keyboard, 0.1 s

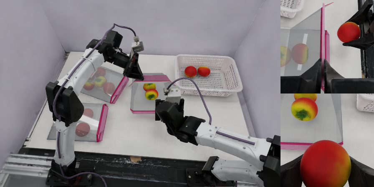R 106 698 394, -2 49 87, 100 -1 3, 66. L -7 596 507, 90 42 -16, -1 -33 -94, 3. Camera 838, -2 82 57, 100 3 0

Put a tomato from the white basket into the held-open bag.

R> a6 f5 w2 x31 L> x3
